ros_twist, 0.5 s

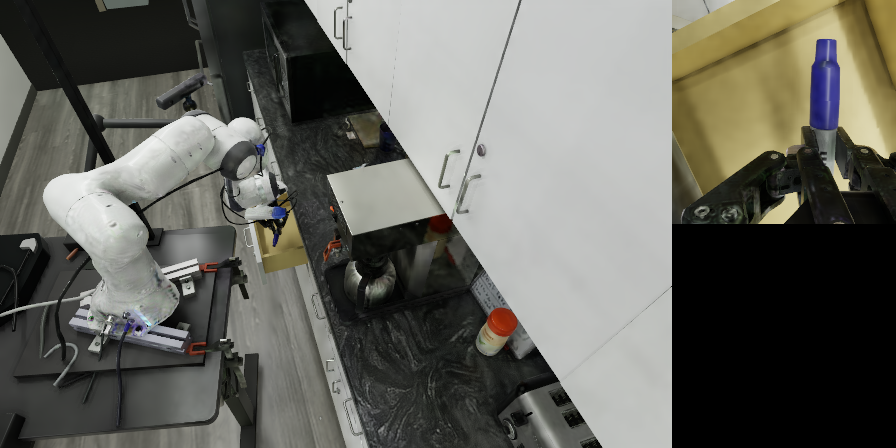R 286 485 -74, 14 -16 -98, -97 19 -17, 19. Camera 438 -577 1162, 5 66 -75, 100 -8 0

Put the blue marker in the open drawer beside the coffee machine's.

twist: {linear: {x: -0.001, y: 0.000, z: -0.062}, angular: {x: 0.00, y: 0.00, z: 0.00}}
gripper: {position: 0.000}
